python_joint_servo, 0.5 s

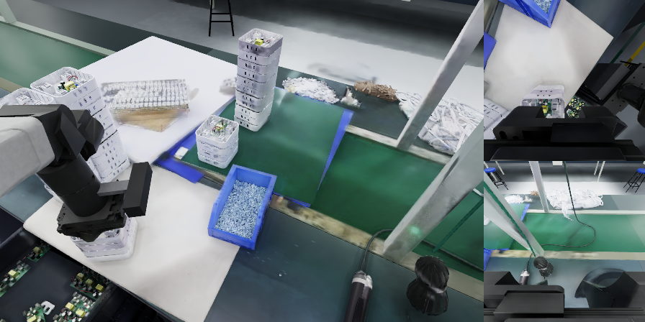R joints 1 73 72 -40 -1 0, 343 -274 229, 75 2 -66, 2 -100 -1, 74. L joints 31 80 63 -74 5 88, 173 418 115, 3 -8 -100, -83 -55 2, 20. Camera 82 59 585, 61 31 -73, 47 -88 2
right.servo_j([0.012, 1.277, 1.254, -0.702, -0.012, 0.001])
right.gripper.move(0.074)
left.servo_j([0.547, 1.397, 1.100, -1.293, 0.087, 1.528])
left.gripper.move(0.020)

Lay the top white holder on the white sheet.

left.servo_j([0.539, 1.402, 1.026, -1.196, 0.090, 1.520])
